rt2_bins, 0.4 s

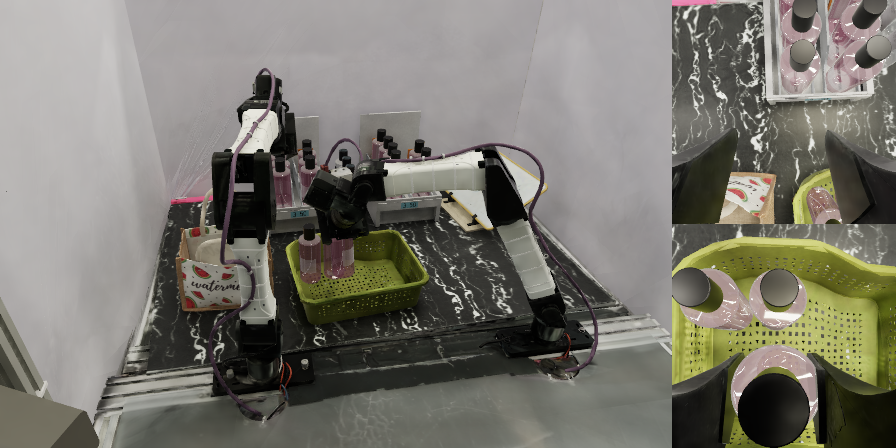R 245 110 162, 77 4 -63, 10 -99 6, 51. L 435 252 294, 83 0 -56, 0 -100 0, 70. Camera -653 264 776, 83 -14 -54, -16 -99 0

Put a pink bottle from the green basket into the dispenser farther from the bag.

0 120 91 144 128 134 125 226 128 128 128 128 128 128 56
